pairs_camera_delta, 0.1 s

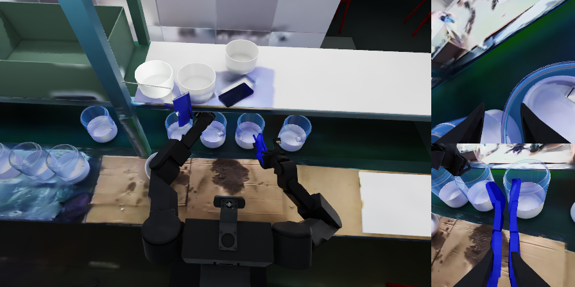R 219 44 1120, -36 -34 87, 93 -12 34, 15. L -64 -166 1355, -8 -23 97, 81 55 20, 41. Camera 1254, 2 -53 -85

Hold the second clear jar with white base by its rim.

R: position x=+0 y=+0 z=+0 rotation rx=-0.1 ry=+0.1 rz=+0.0 grip=-15 | L: position x=-6 y=+6 z=+16 rotation rx=-1.1 ry=-0.1 rz=-0.7 grip=+1
